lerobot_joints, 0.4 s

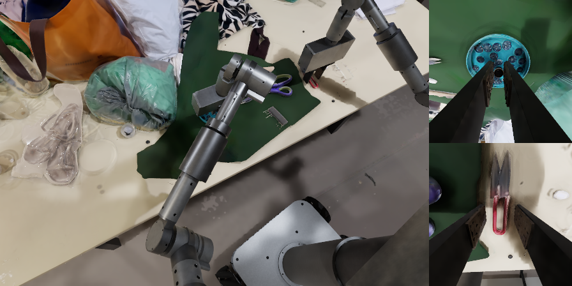R joints 127 -91 -79 -87 19 120 27, 535 -333 22, 0 -1 -100, -22 -98 1, 38. L joints 26 108 -56 -67 -27 94 128, 619 33 54, 28 -6 -96, 21 98 0, 12. Torso joints 227. Base. Camera 270 297 750, 33 -25 -91, -60 -80 0
{"right_j1.pos": 127.0, "right_j2.pos": -90.9, "right_j3.pos": -78.9, "right_j4.pos": -87.2, "right_j5.pos": 19.3, "right_j6.pos": 120.3, "right_j7.pos": 27.0, "right_grip.pos": 49, "left_j1.pos": 26.1, "left_j2.pos": 107.7, "left_j3.pos": -56.1, "left_j4.pos": -66.7, "left_j5.pos": -27.1, "left_j6.pos": 93.8, "left_j7.pos": 127.8, "left_grip.pos": 15, "t1.pos": 227.0, "forward.pos": 0.0, "left.pos": 0.0, "turn_left.pos": 0.0}

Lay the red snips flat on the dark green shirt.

{"right_j1.pos": 126.5, "right_j2.pos": -91.0, "right_j3.pos": -79.2, "right_j4.pos": -86.6, "right_j5.pos": 19.2, "right_j6.pos": 119.3, "right_j7.pos": 26.9, "right_grip.pos": 47, "left_j1.pos": 28.4, "left_j2.pos": 107.5, "left_j3.pos": -55.4, "left_j4.pos": -68.5, "left_j5.pos": -26.3, "left_j6.pos": 93.6, "left_j7.pos": 127.5, "left_grip.pos": 12, "t1.pos": 227.0, "forward.pos": 0.0, "left.pos": 0.0, "turn_left.pos": 0.0}
